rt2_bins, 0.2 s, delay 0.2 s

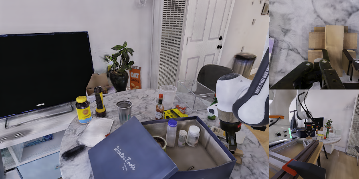R 309 -65 48, -24 -11 -97, -41 91 0, 25. Camera 254 579 577, 65 -62 -43, -69 -72 0

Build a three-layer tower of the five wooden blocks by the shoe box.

0 128 128 128 128 128 128 68
